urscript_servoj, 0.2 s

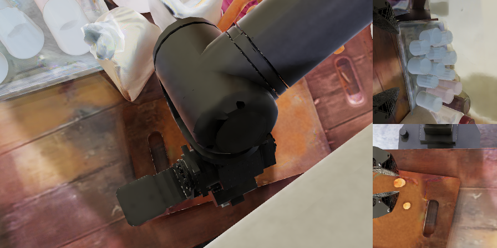R joints 91 -168 -69 -116 -109 68 -32, 217 -19 47, 0 0 -100, 100 8 0, 27. L joints 21 9 29 -154 -13 74 -55, 370 333 184, 78 -23 -59, -26 -96 2, 92. Camera 162 49 835, 19 -7 -98, -35 -94 0
servoj([1.5818, -2.9256, -1.2031, -2.0242, -1.9063, 1.1923, -0.5670]) # right
rq_move(179) # right
servoj([0.3599, 0.1558, 0.5027, -2.6922, -0.2254, 1.2915, -0.9565]) # left
rq_move(0) # left

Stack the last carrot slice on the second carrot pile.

servoj([1.5825, -2.9244, -1.2015, -2.0285, -1.9094, 1.1915, -0.5697]) # right
rq_move(178) # right
